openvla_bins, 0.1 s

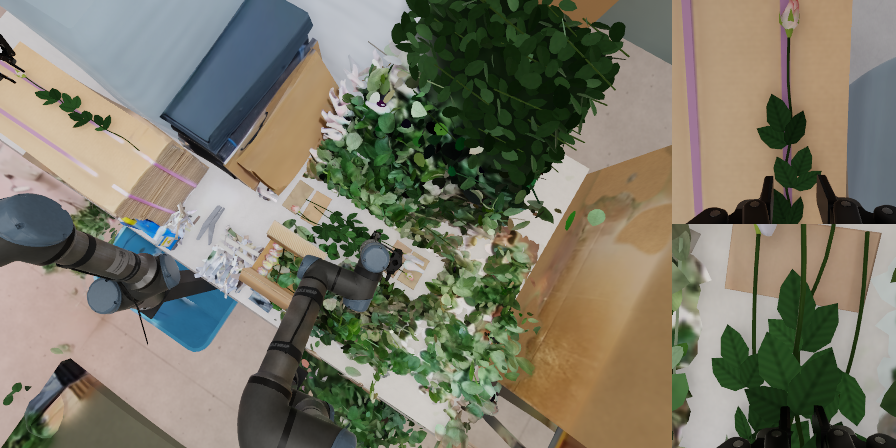R 121 86 1110, 5 -1 100, -41 91 3, 19. L -862 -403 807, -2 10 99, 56 -83 10, 34. Camera 1186, 0 -12 -99

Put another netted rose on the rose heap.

128 128 128 128 128 128 56 128 128 128 128 128 128 100
